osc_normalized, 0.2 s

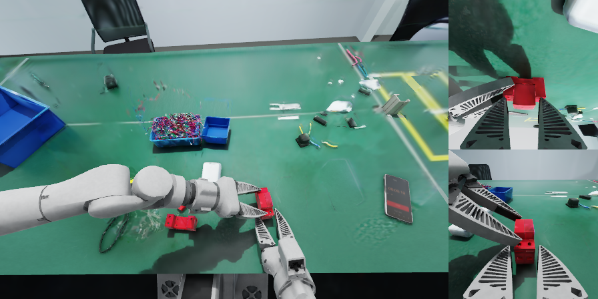R 436 -215 28, 85 14 -50, 17 -99 0, 53. L 468 -188 66, 13 -76 -64, 98 18 -2, 64. Camera 305 -114 630, 53 6 -85, 5 -100 -5

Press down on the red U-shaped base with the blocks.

[0.000, 0.000, 0.000, 0.000, 0.000, 0.000, 0.09, -0.008, -0.008, 0.005, -0.007, -0.004, -0.003, -0.10]
